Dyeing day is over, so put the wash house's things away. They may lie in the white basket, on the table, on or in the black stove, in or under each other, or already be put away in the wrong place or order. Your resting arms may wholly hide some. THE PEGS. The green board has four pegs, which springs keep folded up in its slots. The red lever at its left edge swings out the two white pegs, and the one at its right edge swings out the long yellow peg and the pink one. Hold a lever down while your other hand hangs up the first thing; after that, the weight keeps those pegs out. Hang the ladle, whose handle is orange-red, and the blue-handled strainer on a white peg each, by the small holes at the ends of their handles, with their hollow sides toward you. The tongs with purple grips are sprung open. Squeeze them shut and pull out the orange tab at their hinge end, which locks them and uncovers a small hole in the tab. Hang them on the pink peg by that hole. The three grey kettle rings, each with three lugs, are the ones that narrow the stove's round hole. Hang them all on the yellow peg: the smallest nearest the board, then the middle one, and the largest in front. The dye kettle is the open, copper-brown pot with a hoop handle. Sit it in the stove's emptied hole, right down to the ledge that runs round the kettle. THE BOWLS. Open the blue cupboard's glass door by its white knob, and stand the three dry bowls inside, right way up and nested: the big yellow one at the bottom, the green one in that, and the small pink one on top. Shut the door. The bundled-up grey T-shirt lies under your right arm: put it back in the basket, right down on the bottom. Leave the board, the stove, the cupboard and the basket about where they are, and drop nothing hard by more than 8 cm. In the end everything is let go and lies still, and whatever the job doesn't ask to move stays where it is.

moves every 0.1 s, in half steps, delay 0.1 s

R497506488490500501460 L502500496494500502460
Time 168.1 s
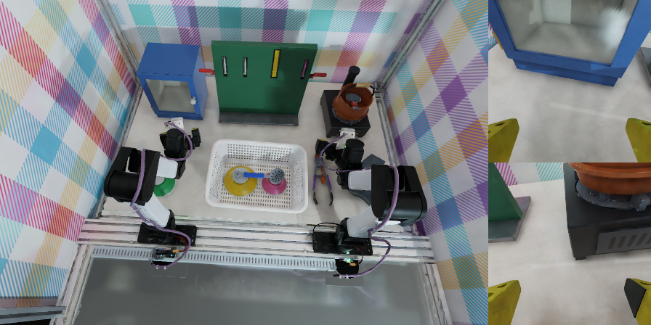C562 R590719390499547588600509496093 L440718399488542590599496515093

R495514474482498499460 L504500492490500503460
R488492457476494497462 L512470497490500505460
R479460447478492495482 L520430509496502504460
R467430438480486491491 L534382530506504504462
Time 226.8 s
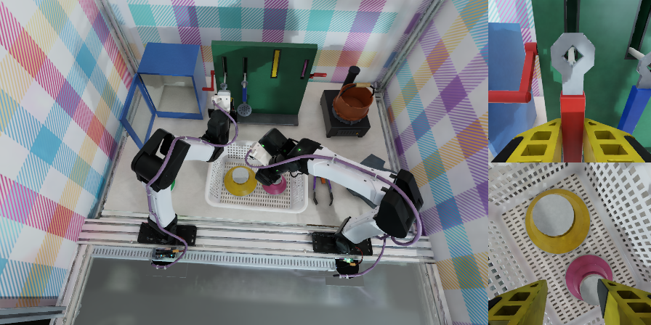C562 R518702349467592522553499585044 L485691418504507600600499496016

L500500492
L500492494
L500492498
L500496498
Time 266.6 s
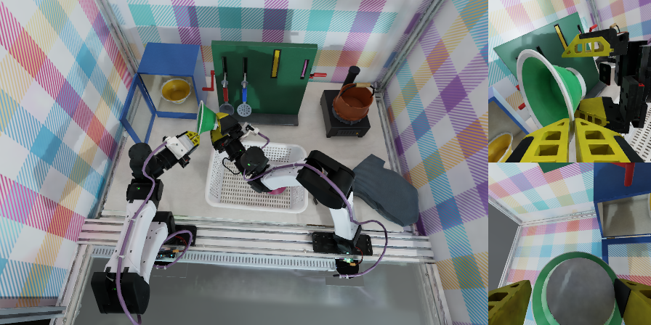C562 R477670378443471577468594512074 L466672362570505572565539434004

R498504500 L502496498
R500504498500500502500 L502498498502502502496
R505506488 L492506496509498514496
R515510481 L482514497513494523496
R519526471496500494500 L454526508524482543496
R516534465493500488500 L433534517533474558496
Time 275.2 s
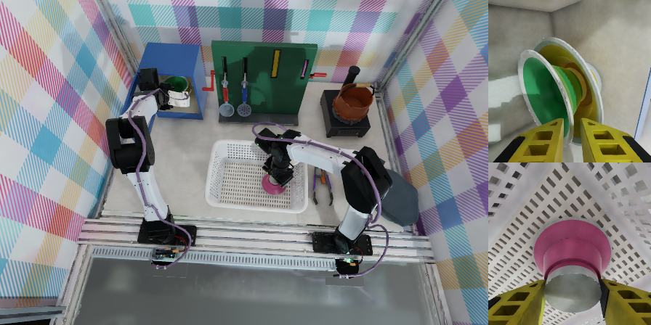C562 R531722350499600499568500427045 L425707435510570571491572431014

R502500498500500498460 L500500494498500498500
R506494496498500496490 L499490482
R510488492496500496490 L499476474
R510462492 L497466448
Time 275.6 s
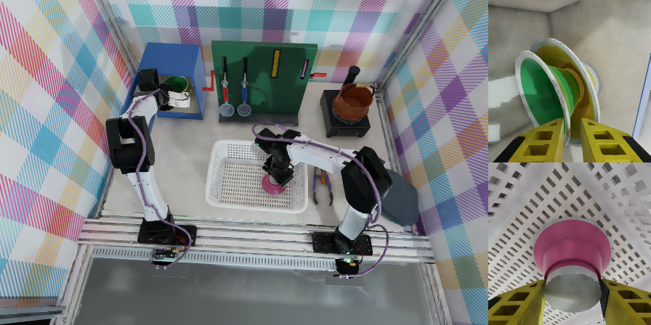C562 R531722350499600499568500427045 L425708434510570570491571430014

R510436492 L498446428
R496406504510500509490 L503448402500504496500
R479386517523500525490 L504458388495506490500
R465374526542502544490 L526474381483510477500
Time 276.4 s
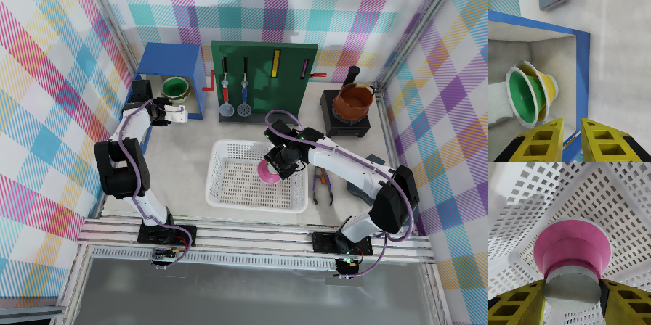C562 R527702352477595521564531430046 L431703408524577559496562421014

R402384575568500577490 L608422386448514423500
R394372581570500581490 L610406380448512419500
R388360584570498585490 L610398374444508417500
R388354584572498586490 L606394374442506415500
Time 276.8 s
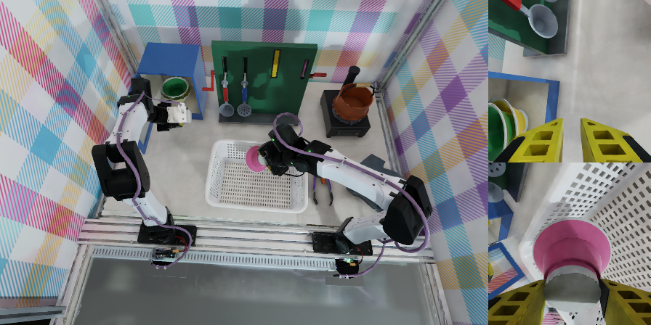C562 R517697359454579541552561440046 L444697395552576538506541409014

R390346582575496588490 L602390379440504415500
R392350574575496588490 L590390389442500419500
R395358569573494588490 L581388400444498423500
R411372553573494590490 L570394414448496431500
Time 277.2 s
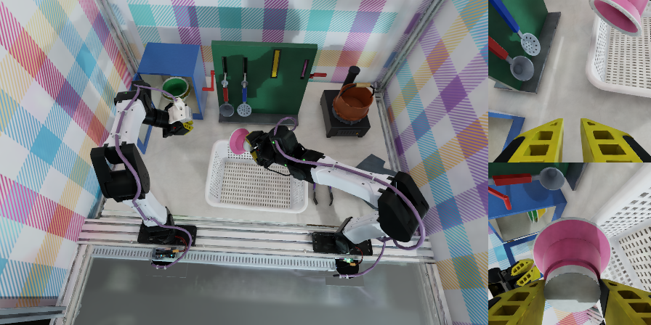C562 R504691369434549557529586459046 L456688382576562520515513402014

R424370540575494592490 L560398425453494436500
R445374521575492590490 L547414442463496450500
R458376508575492588490 L536428452474496461500
R474404499560492571490 L526444463480498471500
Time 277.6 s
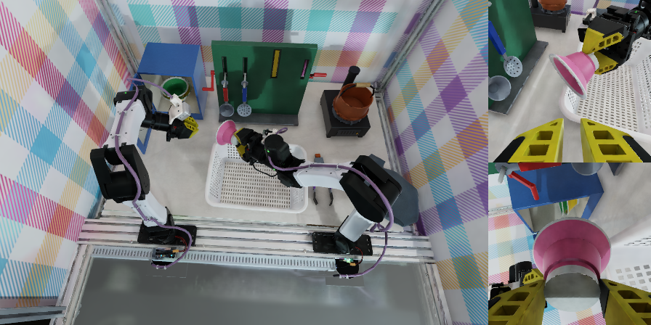C562 R493693375425520563507597476046 L462681375587547512518492402014

R486432493545494554490 L520452469487498479500
R495424490536496542490 L519458471487500483500
R501406490532496534490 L517460471489500485500
R502404492527496529490 L517460471489500485500
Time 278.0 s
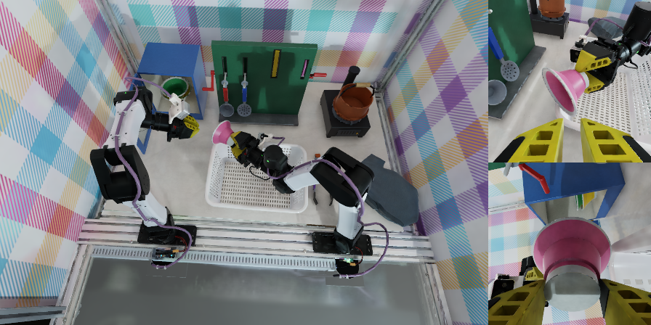C562 R490696376422503563493599487046 L463679374589544511518489402014

R504414492523498525490 L515464475491500486500
R502422492521498523490 L511474481491500488500
R504424494521498523490 L505486490494500492500
R504428494519498521490 L502494498
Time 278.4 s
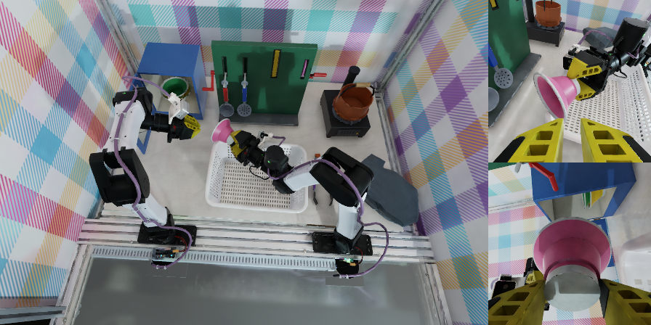C562 R490693376422497562489599490046 L465674371592538510517484403014

R504436494517498517490
R504448496515498515490
R504456498511500511490 L498500504
R502466498508500508490 L498502504
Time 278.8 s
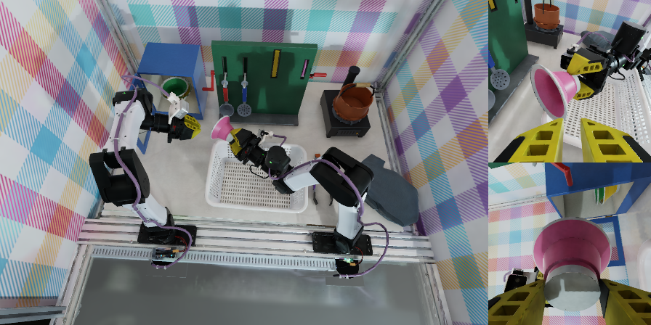C562 R490688375422491561484599495046 L465674370592538509517483403014

R502478500504500504490 L498504504
R502484500 L498504502
R500490502 L498504502
R500496502 L498504502
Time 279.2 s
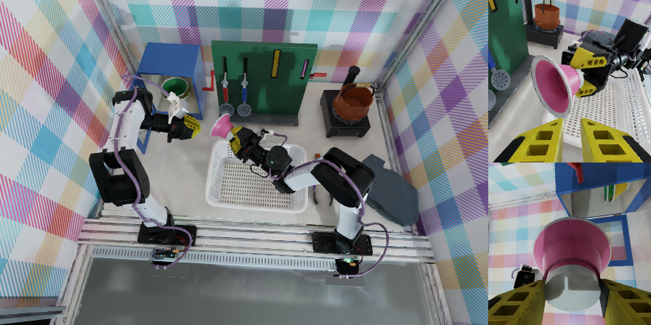C562 R490685375422487561481598497046 L465674370592538509517483403014

L498504502
L498504502
L498504502
L498504502
L498504502
L498504502
L498504502
L498504502
L498504502
hold
L507508512500498502513
L515512519502494500513
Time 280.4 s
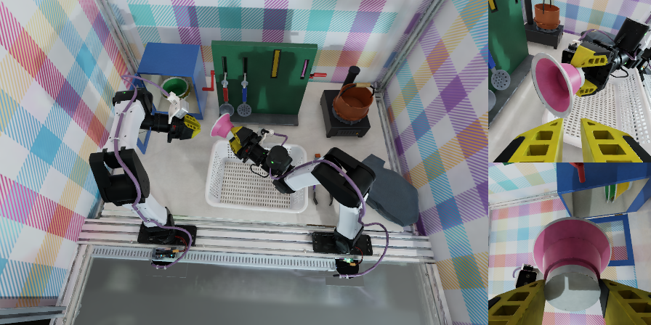C562 R490685375422486561481598497046 L465674370592538509517483403017

L531518520500494500507
L545524516498494498500
L548518504
L544508500502496500500
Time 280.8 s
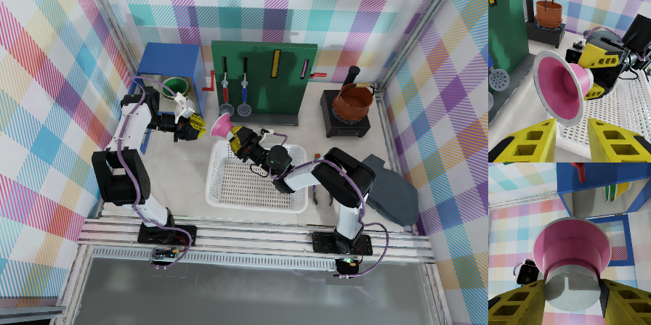C562 R490685375422487561481598497046 L471678373592537509517481403026

L532502496504498500500
L524504493
L512506493
L508502492
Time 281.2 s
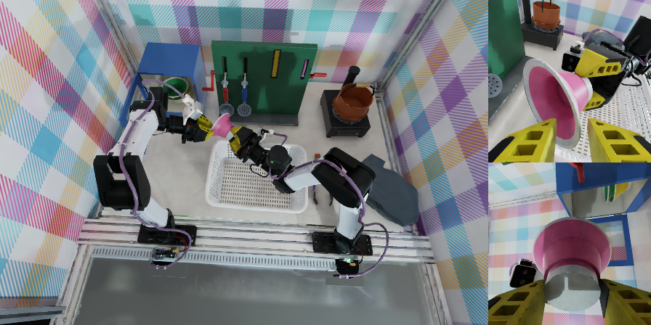C562 R490685375422487561481598497046 L475679372593537509517480404026

L504498496
L504498494
L502500492
L501500490
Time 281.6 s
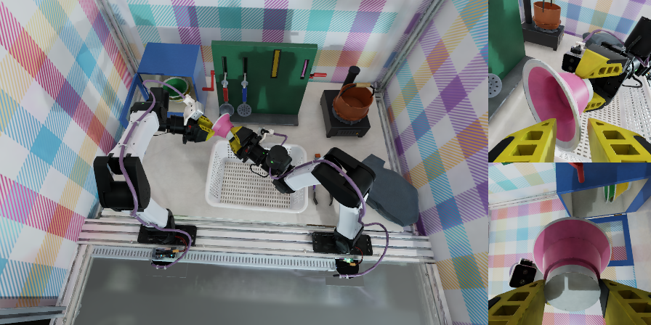C562 R490685375422487561481598497046 L475679372593536509518480404026

L502500492
hold
hold
hold
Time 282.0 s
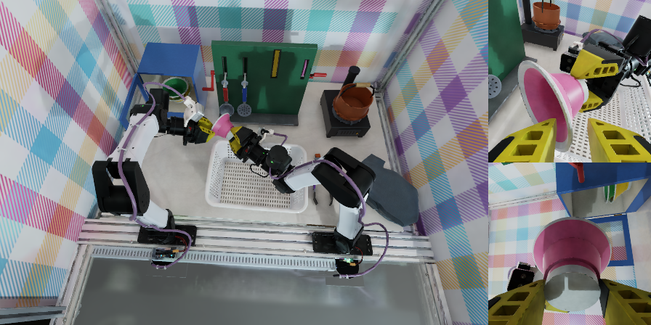C562 R490685375422487561481598497046 L476679371592537510518482403026

L500502500498502500473
L500502498498502500473
L500500500498502500491
hold
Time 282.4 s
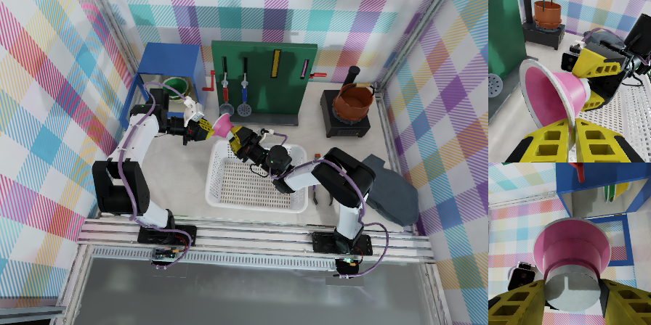C562 R490685375422487561481598497046 L476679372592537511519482403005

hold
hold
hold
hold
hold
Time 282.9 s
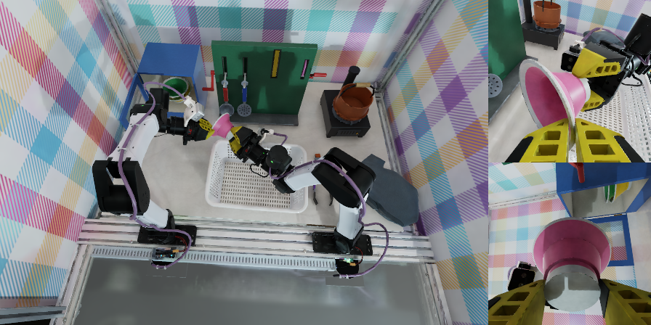C562 R490685375422487561481598497046 L476679372592538510518482403005

hold
hold
hold
hold
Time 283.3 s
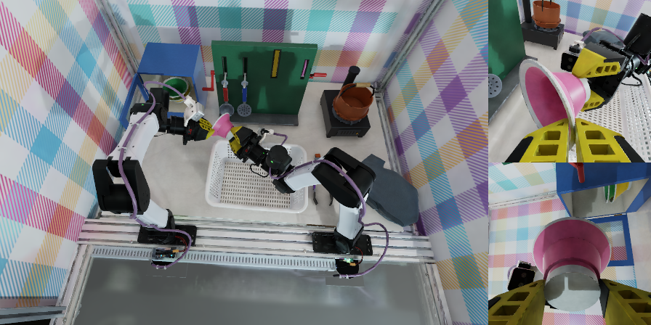C562 R490685375422487561481598497046 L476679372592538510518482403005

R500500500500500500522
R500500500500500500522
R500500500500500500519
hold
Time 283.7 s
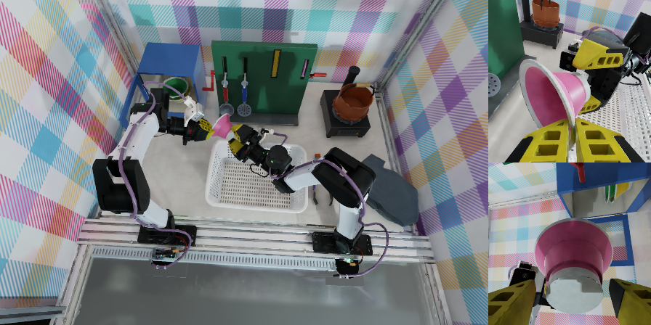C562 R490685375422487561481598497066 L476679371592538509517481403005

R502500498 L500498504
R504500498502500502500 L500498504504500500496
R515502489 L490502501516498503496
R527508481502502500500 L478504497526498509496
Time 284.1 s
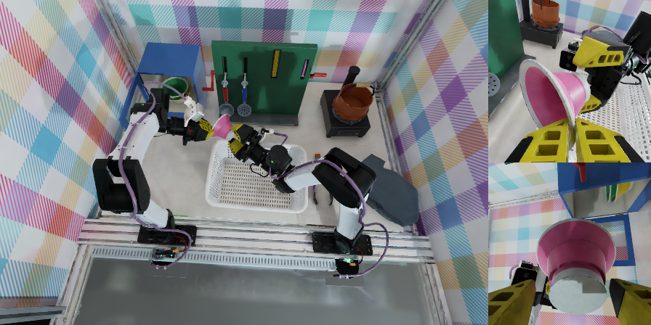C562 R490684375422486561481598498066 L476679371592538509517481403005

R541526474499504490500 L451514484547492518496
R553540473499508480500 L429520476566488529496
R556542497504516466500 L409532479576482540496
R555550521506522452500 L405536489583482548496
